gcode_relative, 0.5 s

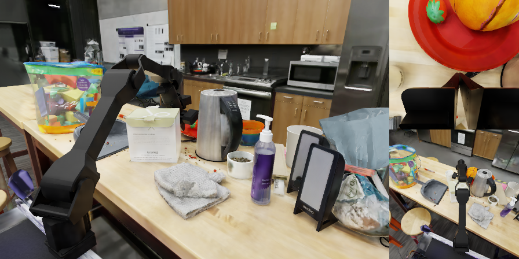R 555 161 53, 42 -3 -91, -6 -100 1, 0. Camera -163 -399 362, 78 54 -33, 57 -82 -1

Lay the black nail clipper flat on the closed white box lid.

G91 G1 X9.6 Y-0.6 Z-22.4 A-0.2 B-0.8 C-0.8 S0.0
